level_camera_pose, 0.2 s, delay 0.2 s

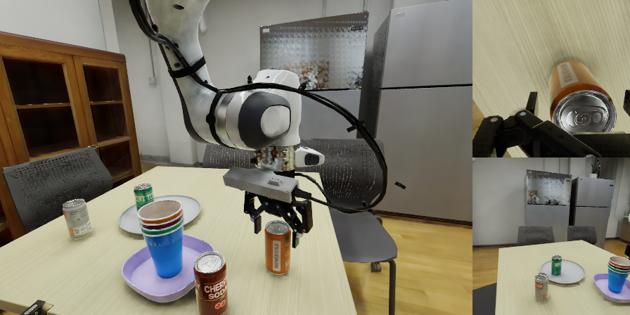R 74 306 444, 0 100 0, -80 0 59, 86. Camera 384, -1 26 97, 100 4 0
R519577361500600500420500559086

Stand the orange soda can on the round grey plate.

R520577361500600500420500559046
